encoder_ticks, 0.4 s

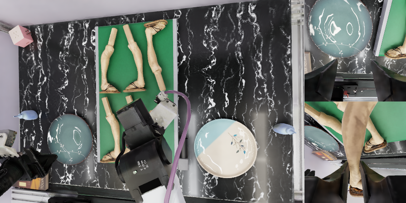R joints 27 119 116 -76 -18 63, 336 -38 185, 2 36 -93, -55 -77 -32, 20. L joints -9 77 75 -64 -1 -15, 275 261 198, 41 -3 -91, 11 -99 8, 62. Camera 453 -198 705, -1 20 -98, -1 -98 -20
2356,3399,3367,1179,1842,2760,20,1944,2929,2904,1321,2032,1872,62

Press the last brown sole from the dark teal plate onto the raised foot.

2431,3325,3239,1227,2010,2663,0,2011,2924,2853,1360,2041,2016,62
